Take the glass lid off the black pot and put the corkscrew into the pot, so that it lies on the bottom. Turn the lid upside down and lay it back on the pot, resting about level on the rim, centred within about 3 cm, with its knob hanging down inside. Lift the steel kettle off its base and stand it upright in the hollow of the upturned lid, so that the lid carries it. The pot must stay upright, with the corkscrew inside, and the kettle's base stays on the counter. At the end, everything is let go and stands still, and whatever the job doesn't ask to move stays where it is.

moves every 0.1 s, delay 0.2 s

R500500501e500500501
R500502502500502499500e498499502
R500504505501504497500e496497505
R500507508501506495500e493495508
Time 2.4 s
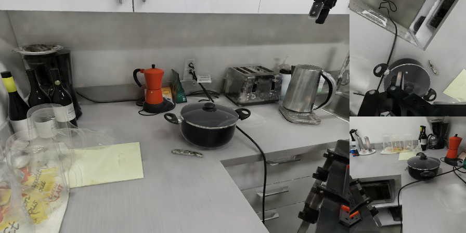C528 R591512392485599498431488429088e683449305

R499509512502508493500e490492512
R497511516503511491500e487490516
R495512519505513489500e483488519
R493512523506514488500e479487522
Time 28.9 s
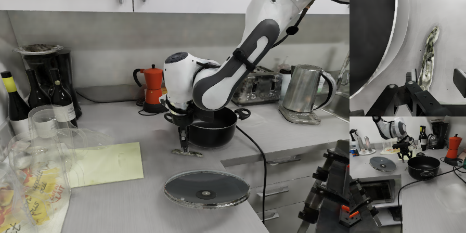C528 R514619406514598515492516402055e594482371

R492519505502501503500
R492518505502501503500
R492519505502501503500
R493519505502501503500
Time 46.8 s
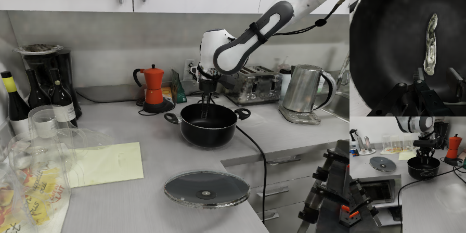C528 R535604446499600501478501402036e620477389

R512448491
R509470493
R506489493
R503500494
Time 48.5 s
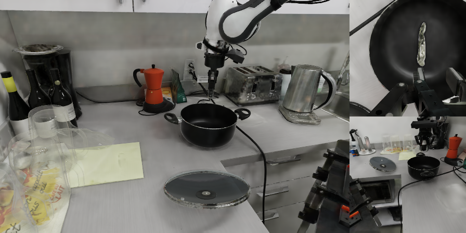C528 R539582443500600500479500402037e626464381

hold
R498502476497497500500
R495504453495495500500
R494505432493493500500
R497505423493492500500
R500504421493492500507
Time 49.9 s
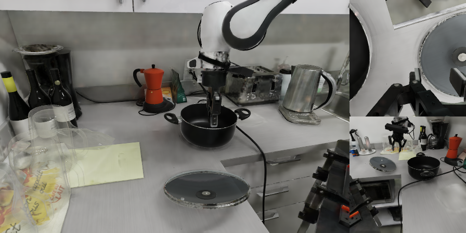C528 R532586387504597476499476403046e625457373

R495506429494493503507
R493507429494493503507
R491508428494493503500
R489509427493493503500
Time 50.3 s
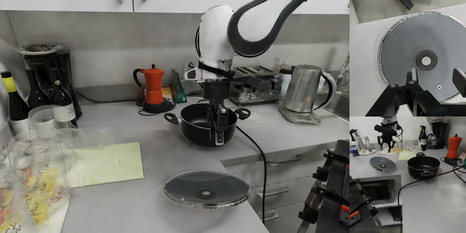C528 R531587364507594468507467406053e624457371

R487510425492494503500
R488509448494498503500
R490508471497501503500
R491506490499503503500
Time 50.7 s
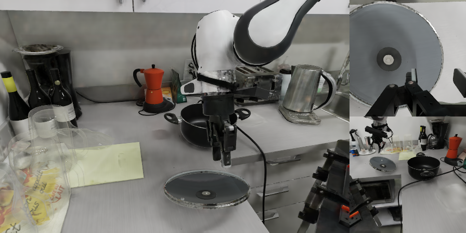C528 R530587344510592463517462409055e621457369

R492505499500504503500
R492504500500504503500
R493504500500504503500
R495504500500503502500
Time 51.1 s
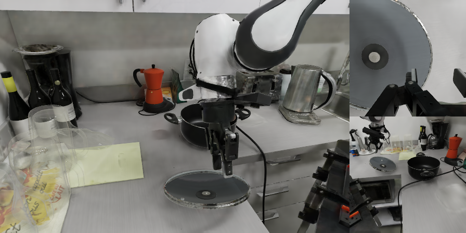C528 R529588337510591460519459411055e619459370

R498503500
R499502500
hold
hold
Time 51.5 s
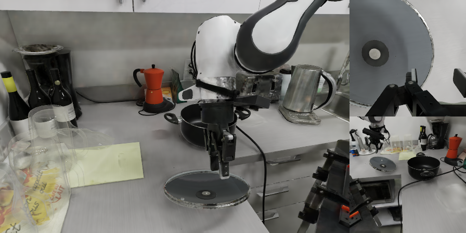C528 R528589337507591460517459410055e619459371

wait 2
R502513494
R504524489
R504528486
R504530485
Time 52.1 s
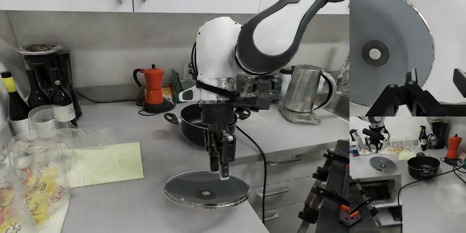C528 R528590336507591460517459410055e618460371

R502528487
R501525490
R501521492
R500517495
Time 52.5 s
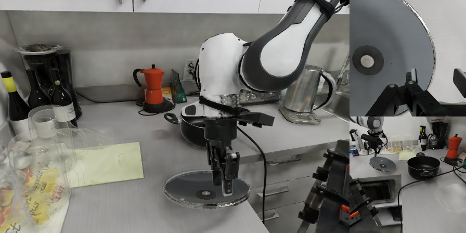C528 R530598332507591460517459410055e615463373

R500515496
R500513497
R500513498
R500513498
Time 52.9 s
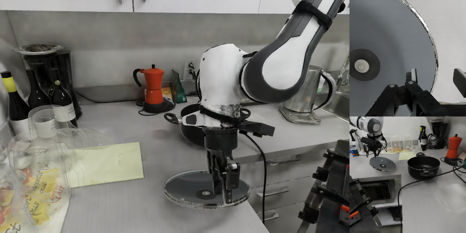C528 R530602330507591459517459411055e613466374

R500513498
R500510499501500499460
R500508499501500499460
R499505501501500499460
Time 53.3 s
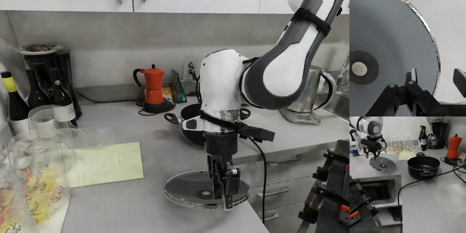C528 R530605329507591459517459411053e611467375

R499504502502499500460
R498504502502499500470
R499504502502499500480
R499503502501500499486
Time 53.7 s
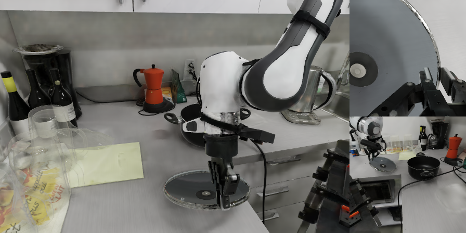C528 R530605328507591459517458411018e611468375

R499503503501500499486
R499502504501500500486
R500501504
R500501504
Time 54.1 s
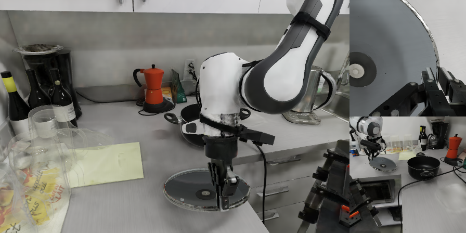C528 R530606328507591460517459410015e610468374

R500500503
R501500503
hold
hold
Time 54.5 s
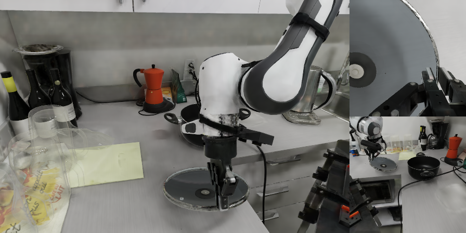C528 R530606328507591460517460410015e610468374

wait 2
R501498500
R501496500
R501491500
R501486500
R501479500
R501473499502499500490
R502467496504499500490
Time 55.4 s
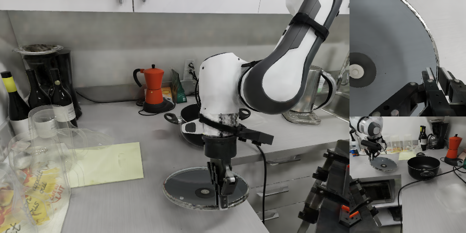C528 R530606329507592460516460410015e610468374

R505463494507499500490
R506459500509501500490
R507457507511502500490
R508456524513505499490
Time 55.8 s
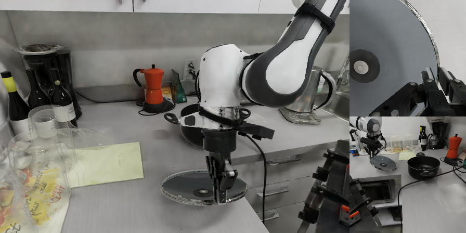C528 R528602329505593463518462409015e612465372

R509456538513508499490
R509457549513510499490
R509458556513511499490
R509461560513512498490
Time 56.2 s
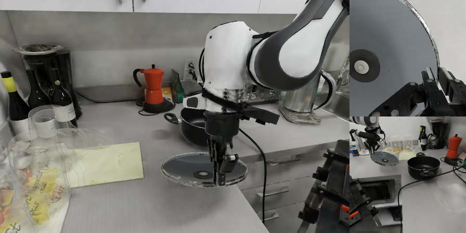C528 R528592336502596472514472405015e618457366

R508463562513513498490
R506466563513514498490
R503468565512514498490
R501472568512514497490
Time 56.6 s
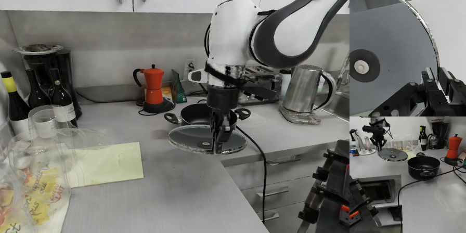C528 R529585356499599483503483401015e625451360

R500476571512513497490
R499480572510513497490
R498483572507514497490
R496486568504513497490
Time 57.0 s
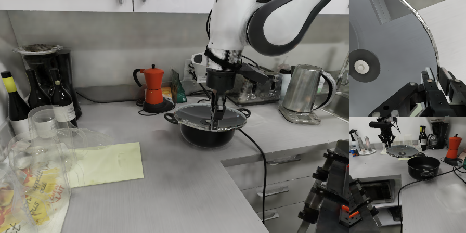C528 R530580374498600493491493401015e627449358

R494490565502513498490
R492494560500512498490
R492496557499511499490
R491496545498509499490
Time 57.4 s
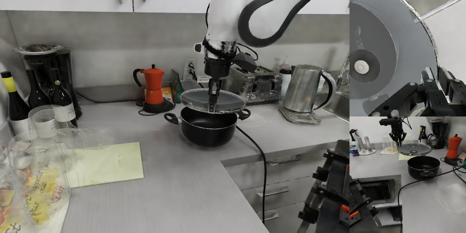C528 R532577400499600501477501403015e628451363

R491496535498507499490
R492495519498505498490
R493494508499503498490
R494493501
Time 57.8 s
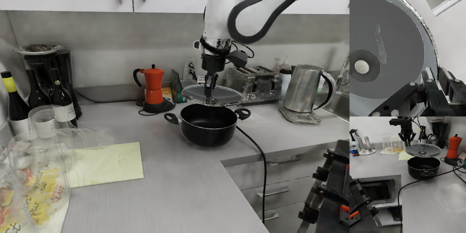C528 R531578414498600501469500405015e627455370

R495492499
R496492498
R496492498
R496493497
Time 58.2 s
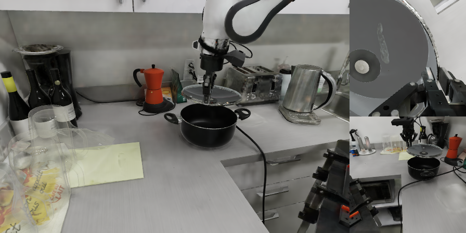C528 R531578416499600500467500405015e626456371

R496495497
R498498498
hold
hold
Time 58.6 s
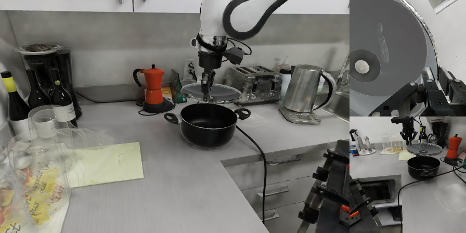C528 R530576415500600500467500406015e626456371

hold
hold
hold
hold
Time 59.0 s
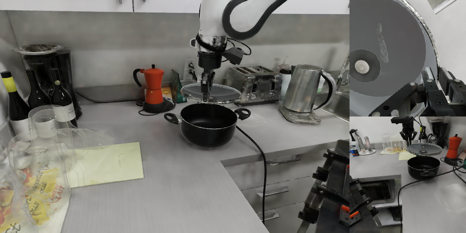C528 R529576415500600500467500406015e626456371

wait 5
R500512500501500500490
R501525500503500499490
R501537500504500499490
R499545499505500499490
R498546499505500500490
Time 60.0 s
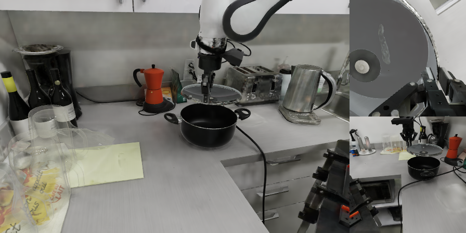C528 R530577416501600501467501406015e626457372

R497542499504500501490
R497531499503500501490
R498525500
R498520501
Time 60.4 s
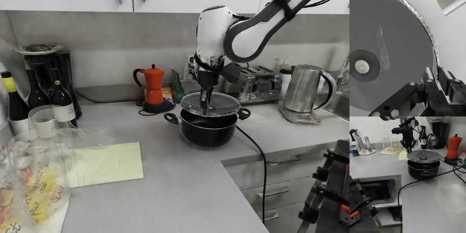C528 R530591416503600505467506406015e622462376

R498517501
R497514501
R497513501
R497512501
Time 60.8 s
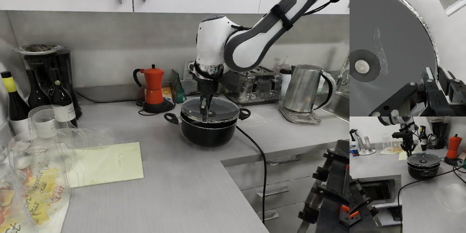C528 R531596415504600506467506406015e620464378

R497513501
R496513501
R496514501
R496511501
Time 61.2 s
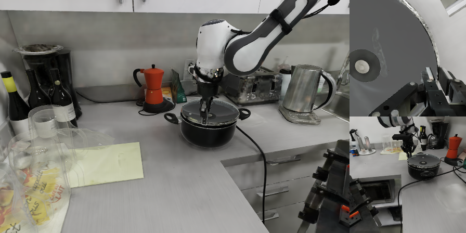C528 R531599415504600506467507406015e619466379

R496508501
R496506501
R497504501
R498503500
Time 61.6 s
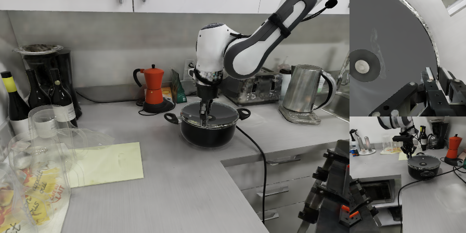C528 R531601416503600506467506406015e619467380

R499502499
hold
hold
hold
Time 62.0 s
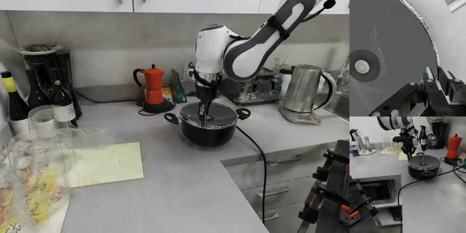C528 R530602416503600507467507406015e618467379

hold
hold
hold
hold
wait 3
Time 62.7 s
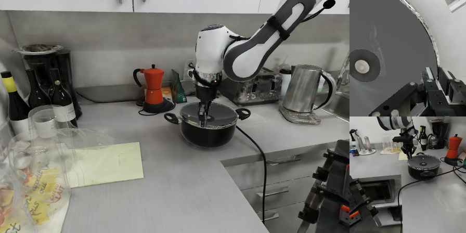C528 R529602416502600507467507406015e617467379

hold
R502500499500500500518
R502500499500500500518
R502500499500500500518
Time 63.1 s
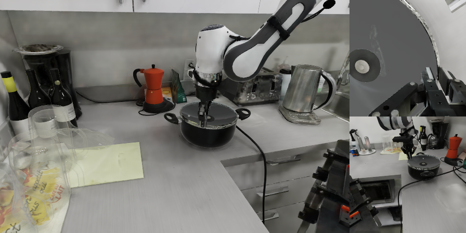C528 R529602416502600507467507406015e617467379

R502501498500500499509
R502502498
R501503498
R501502499
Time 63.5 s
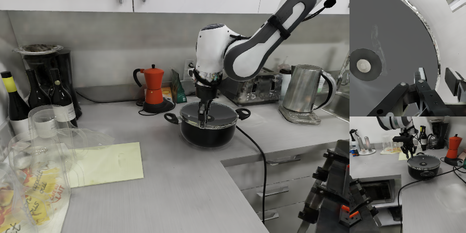C528 R530601416502600507467508406034e618467379

hold
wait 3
R500480500500500500507
R500458500500500500507
R500438499500500500518
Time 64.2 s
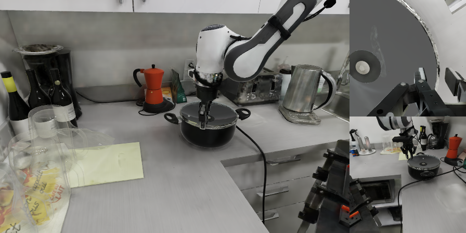C528 R530601416503600507467508406034e618466378

R503426497499500499513
R506443496499500499510
R508465495
R508487494498499498500
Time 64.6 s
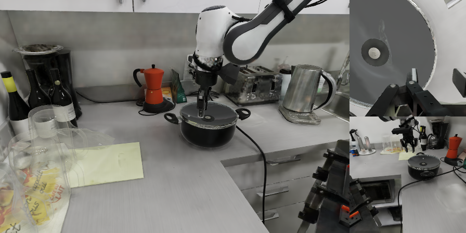C528 R528586417501600509466509406053e621461374

R507499493496499498500
R505502494496499499500
R503500496497500500500
R500500498
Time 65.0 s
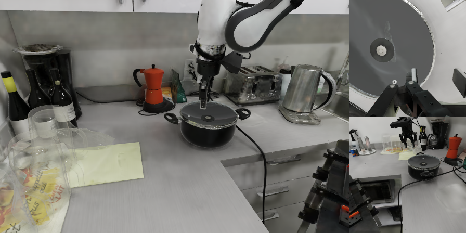C528 R529580416503599510467510406054e623457370

hold
R498500499
R498500500
hold
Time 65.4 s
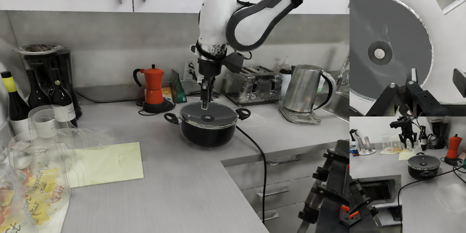C528 R530580416503600508467508406054e624457371

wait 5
R517498508504507500500
R536496515509514501500
R553494521514520501500
R565490524518523502500
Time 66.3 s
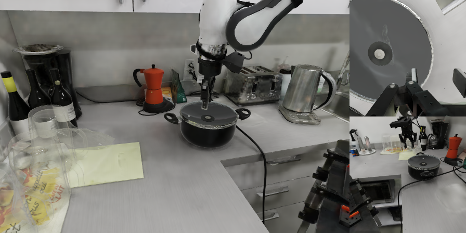C528 R531581416503600508465508407054e625456370

R569487522520523502500
R571484520521524503500
R571484518521524503500
R570484517520524503500
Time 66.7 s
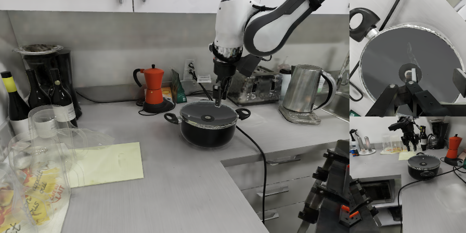C528 R547581424507598519445520419054e629451365

R569484517520523504500
R567484516520523504500
R565485516519523505500
R564486515519523505500
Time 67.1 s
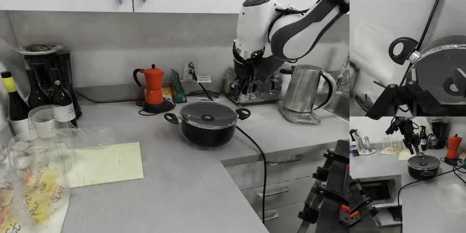C528 R568578432514593534428533439054e634446356

R563488515518522505500
R563489514518522505500
R563491514518522505500
R564492514518522504500
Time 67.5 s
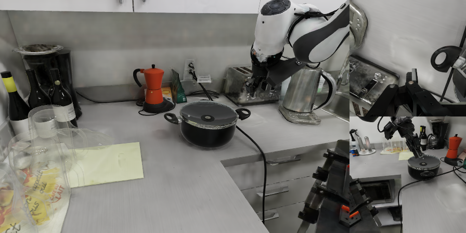C528 R587576438523586546416541465054e638443351

R565493515518523504500
R564494515518523503500
R563496515518523503500
R562497515518522503500
